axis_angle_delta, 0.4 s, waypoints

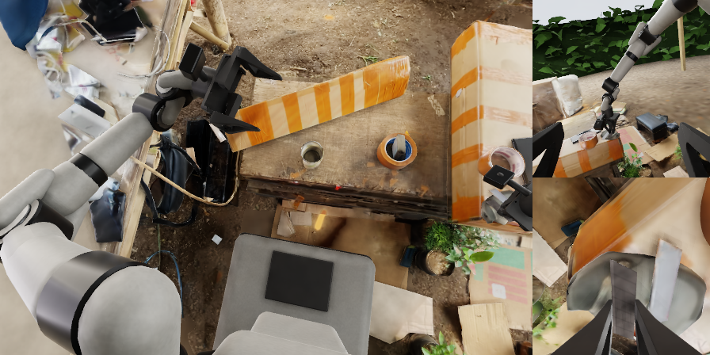R 358 -460 150, 1 0 -100, 80 -60 1, 17. L 391 119 485, -28 -94 20, -95 25 -19, 89. Camera 162 28 919, 23 14 -96, 19 -98 -10

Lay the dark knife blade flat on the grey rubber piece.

right position: -0.3 -0.2 -0.8; rotation: -0.52 0.83 -0.23 0.8; gripper: 1.3
left position: 0.0 0.0 0.0; gripper: 9.0
